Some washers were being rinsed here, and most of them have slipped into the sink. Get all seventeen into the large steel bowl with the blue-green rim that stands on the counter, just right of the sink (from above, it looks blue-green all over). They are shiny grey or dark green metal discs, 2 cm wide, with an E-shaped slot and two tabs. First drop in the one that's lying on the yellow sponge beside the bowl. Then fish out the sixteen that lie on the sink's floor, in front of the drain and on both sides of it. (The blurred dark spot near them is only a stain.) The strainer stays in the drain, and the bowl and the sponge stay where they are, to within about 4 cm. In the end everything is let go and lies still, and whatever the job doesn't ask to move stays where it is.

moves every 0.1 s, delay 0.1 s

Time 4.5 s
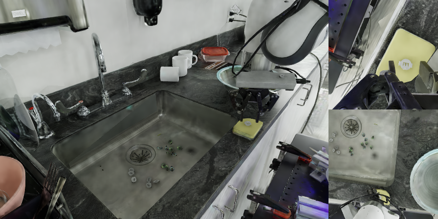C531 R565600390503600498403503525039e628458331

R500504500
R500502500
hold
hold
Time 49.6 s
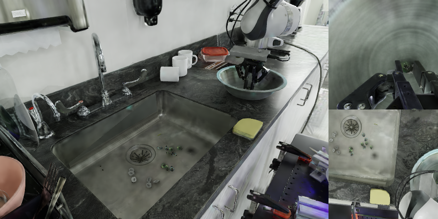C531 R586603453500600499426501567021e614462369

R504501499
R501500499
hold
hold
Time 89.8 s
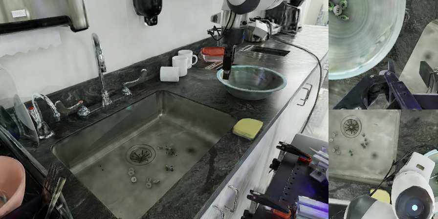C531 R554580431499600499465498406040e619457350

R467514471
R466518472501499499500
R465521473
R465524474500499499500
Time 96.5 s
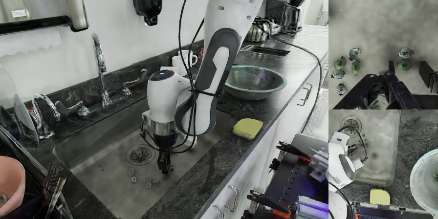C531 R498644384500600500482500402040e566488371

R500500501500499500460
R500500501500499500463
R500500501500499500473
R500500501500499500479
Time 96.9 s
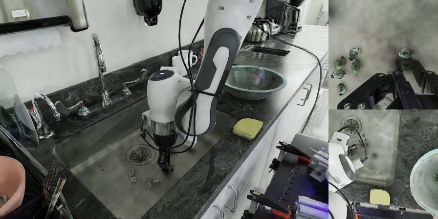C531 R498644384500600500482500402021e566488371

R500500501500499500479
R500500501500499500479
hold
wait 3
R500485500
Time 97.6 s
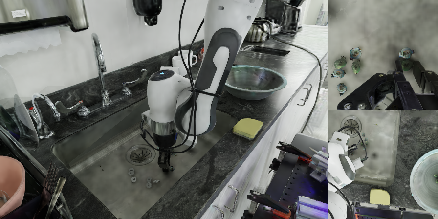C531 R498644384500600500483500401021e566488371

R500470500
R508448505
R517432509499499499490
R531425516
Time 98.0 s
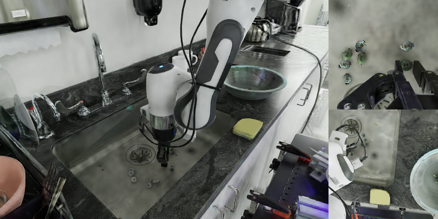C531 R497634386499600501484501401021e572482370

R542425521
R552431525498499499490
R556436526
R558441527
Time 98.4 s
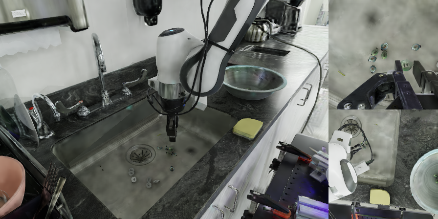C531 R506616395500600502486502401021e586471367

R558444527498499499490
R559448528
R558450529498498500490
R552458526
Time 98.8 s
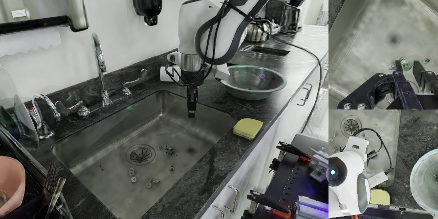C531 R523600406501600501487502401021e602462359

R545465522
R538472519498499501490
R534476517498498501490
R533479518497498502490
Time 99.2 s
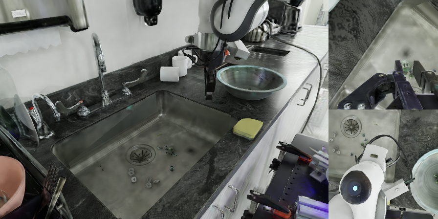C531 R537590415502600502489502401021e612458352

R533480520497498502490
R534481521497499502490
R534482522
R534484522498499502490
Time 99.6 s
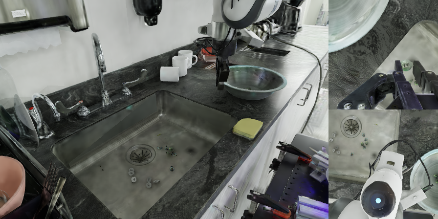C531 R548584423502600501492501400021e618457349

R534485523
R534488524498498501490
R535490525
R535494526499498501490
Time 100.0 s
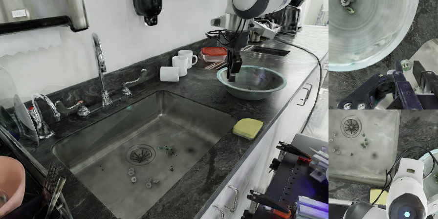C531 R560581431501600501493501400021e621457347

R536496527
R536501528499497500490
R536505529
R535511529
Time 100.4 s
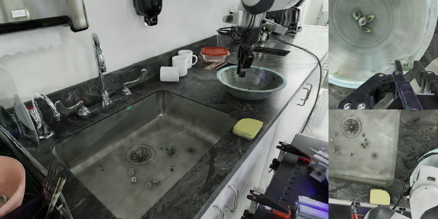C531 R571580438500600500495500400021e623457348

R533517530500498500490
R530526531500497500490
R527532532
R523537529
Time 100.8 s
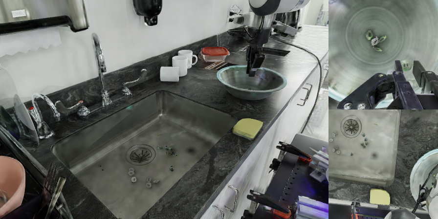C531 R582584444500600499497499400021e623457351

R517537526500498499490
R512533522
R506523518
R503519517
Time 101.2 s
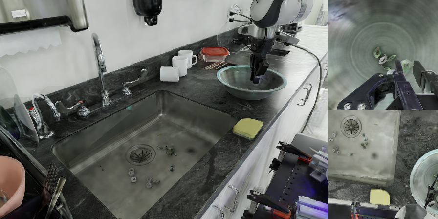C531 R589593448501600499499499400021e620458358

R501516517
R501515517501499501490
R501515516
R500515515
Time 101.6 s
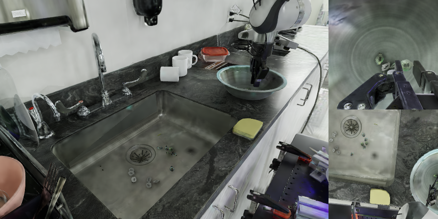C531 R590597450501600499500499400021e618459362

R500514515
R499514514
R499514514
R498511514
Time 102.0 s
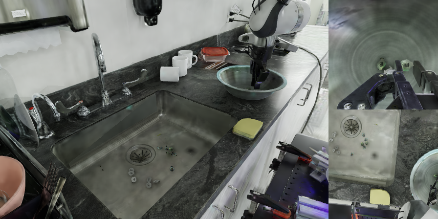C531 R591600450502600499501499400021e618460364

R497508513
R496506513
R496504512
R496504512
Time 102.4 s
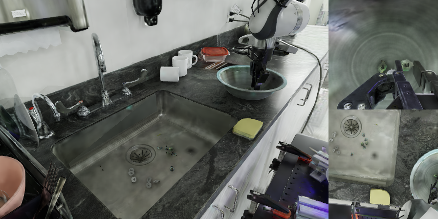C531 R592601451502600499501499400021e617460366

R496504511
R497504510
R497504507
R498503504
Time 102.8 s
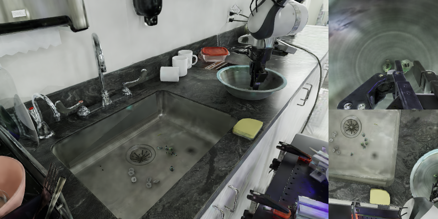C531 R591602453500600499500499400021e616461367

R498501501
hold
R499498498
R499498498
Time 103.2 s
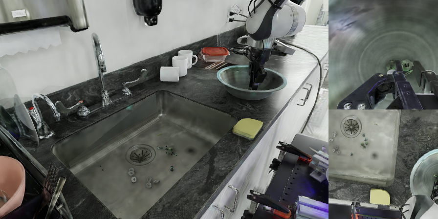C531 R591603454500600499500499400021e615461369

R499498498
R500498498
R500498498
R501498498
R500498498
R500498498
R500498498
R500499498
R501499498
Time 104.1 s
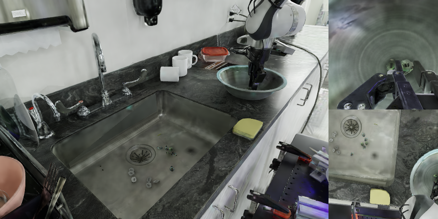C531 R590602454500600500500500400021e615461369

R501500497
R501500498
hold
hold
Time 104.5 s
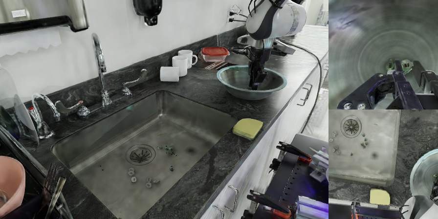C531 R591602454500600499500499400021e616461368

hold
hold
R500495500500500500519
R500490500500500500519
R489470491500499500519
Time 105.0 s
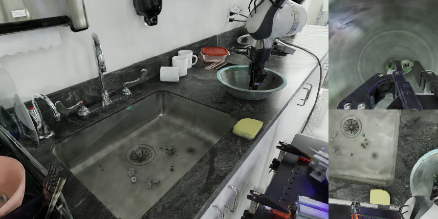C531 R591602454500600500500500400025e616461367

R479452482500498500511
R465442470
R456439461500498499500
R457452459
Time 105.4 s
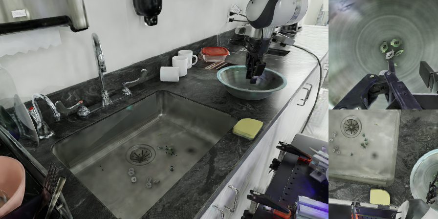C531 R584591450498600499502499400040e619459359

R462466461500498497500
R467481464500498497500
R469490467500498496500
R469496468500499497500
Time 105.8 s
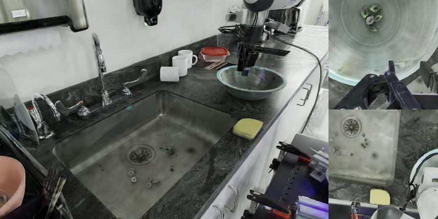C531 R570579439497600500505500400040e623457348

R467499469500499497500
R466502469500499497500
R465505469
R464508469500499498500
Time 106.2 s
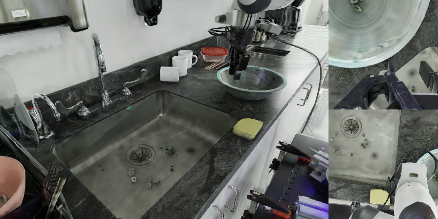C531 R559579428499600500507500400040e623457345

R463511469
R462514470500499499500
R460517472500499500500
R459521473
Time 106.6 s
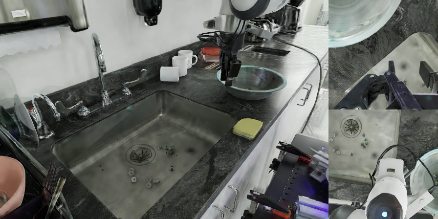C531 R549581418501600500510500401040e621457344

R459525474499499500500
R459528475
R458529475499499500500
R457530476
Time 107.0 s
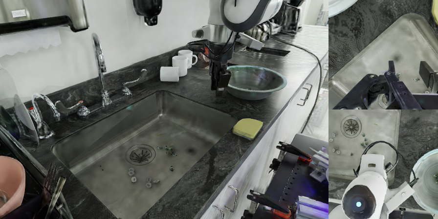C531 R541586411501600501512500401040e618457346

R457530476499499500500
R456531477
R457533478499499500500
R457535479
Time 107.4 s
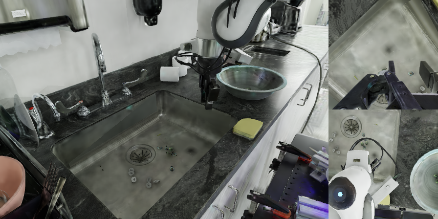C531 R531593402500600500514500401040e611458350

R458536480500498499500
R459538481
R460539481500498499500
R460542481
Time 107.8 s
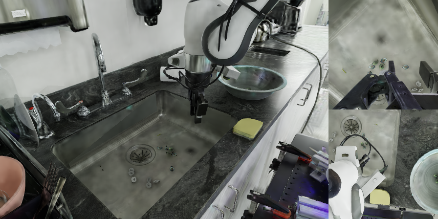C531 R522602395500600499516499401040e603461356

R461543481500498499500
R462545482
R463547482501498499500
R465549484501498500500
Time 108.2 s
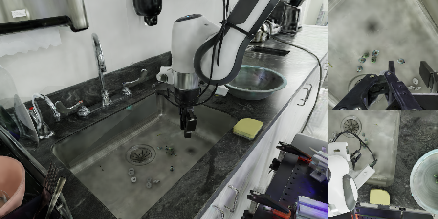C531 R514611388500600499518499402040e593465361

R468552486501498500500
R473555490501498499500
R478555494
R482545498
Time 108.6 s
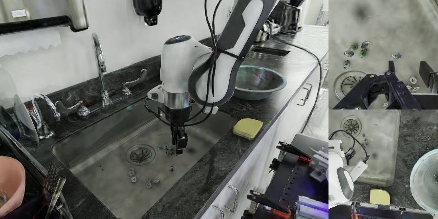C531 R507623383500600499520499402040e583472366

R486541501
R489536504
R492533504
R493531504
